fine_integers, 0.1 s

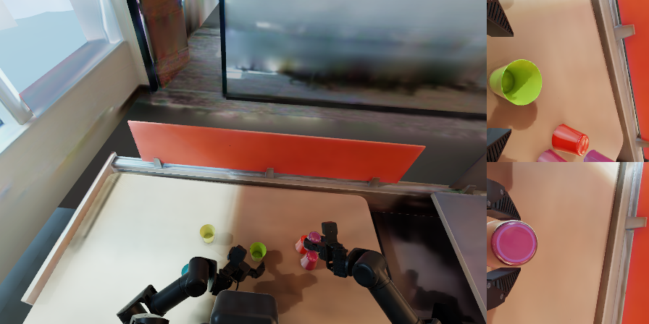R 477 -295 174, 63 17 -76, 25 -97 -1, 63. L 404 -29 119, 68 -39 -62, -50 -87 0, 108. Camera -43 2 1241, 66 4 -75, 9 -100 3
47740,-29467,17419,-28384,-3644,-10454,6293,40412,-2934,11891,25486,-6820,12416,10780

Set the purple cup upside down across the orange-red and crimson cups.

47623,-29554,15834,-28367,-3643,-10453,4824,42207,-3913,10448,25490,-6820,12419,10710
